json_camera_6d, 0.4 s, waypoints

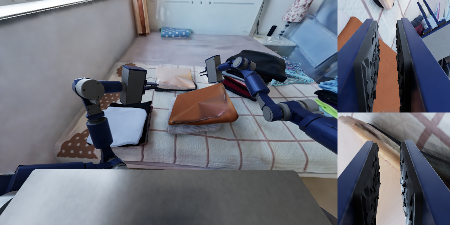R 249 -288 818, -29 -15 94, 23 95 22, 11. L -71 -137 563, 63 -20 75, 28 -84 -46, 9. Base. Camera 539, 2 -65 -76
{"right": {"position": [0.249, -0.288, 0.818], "rotation": [0.928, -0.283, 0.243, 0.230, 0.947, 0.225], "gripper": 0.011}, "left": {"position": [-0.071, -0.137, 0.563], "rotation": [-0.725, -0.504, 0.469, 0.285, -0.840, -0.463], "gripper": 0.009}, "base": [0.000, 0.000, 0.000]}

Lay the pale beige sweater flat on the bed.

{"right": {"position": [0.236, -0.273, 0.829], "rotation": [0.921, -0.286, 0.263, 0.238, 0.950, 0.201], "gripper": 0.010}, "left": {"position": [-0.071, -0.137, 0.563], "rotation": [-0.726, -0.504, 0.467, 0.285, -0.839, -0.463], "gripper": 0.009}, "base": [0.000, 0.000, 0.000]}
